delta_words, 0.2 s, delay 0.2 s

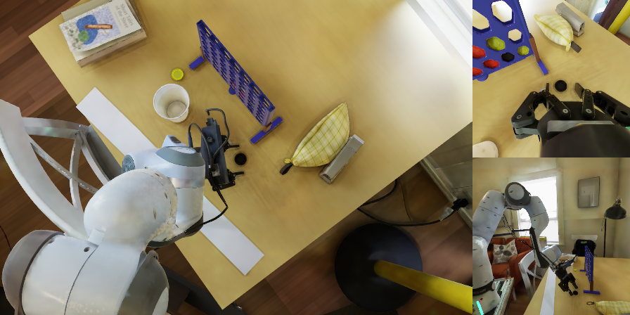R 1 1250 139, 67 73 15, 18 4 -98, 66. Camera 1266, 0 99 12, 100 0 0

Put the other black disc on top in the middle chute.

R right 4 down 4 away 2 tipnear 2 ccw 1 tipright 2 close 1
